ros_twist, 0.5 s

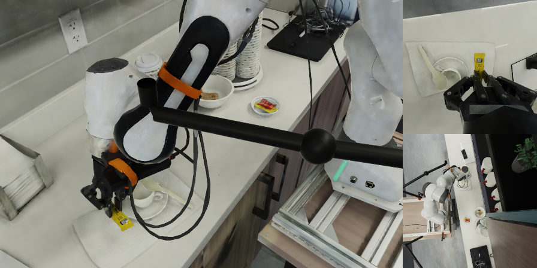R 340 517 72, -4 21 -98, 11 97 20, 22. Camera -125 732 729, 49 -55 -68, -75 -66 -2

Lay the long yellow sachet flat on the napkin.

twist: {linear: {x: -0.003, y: 0.013, z: -0.038}, angular: {x: 0.00, y: -0.01, z: 0.00}}
gripper: {position: 0.000}
